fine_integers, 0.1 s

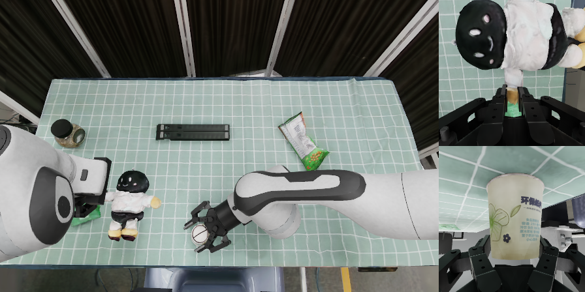R 259 60 72, -47 77 -43, -86 -52 1, 60. L 350 287 215, 0 0 -100, -100 -2 0, 13. Camera 239 -25 839, 37 2 -93, 3 -100 -1
25939,5977,7168,-19901,11322,12684,6025,34958,28652,21529,22356,-22022,19,1299

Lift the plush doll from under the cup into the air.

26046,6009,7077,-19907,11345,12664,7630,34955,28653,21534,22349,-22013,15,40
